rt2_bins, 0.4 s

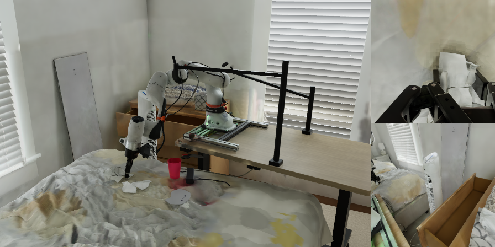R 155 731 101, 17 13 -98, -57 82 1, 48. Camera -1172 2116 1073, 52 -78 -33, -83 -56 0

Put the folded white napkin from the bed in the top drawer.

0 128 128 128 128 129 128 235
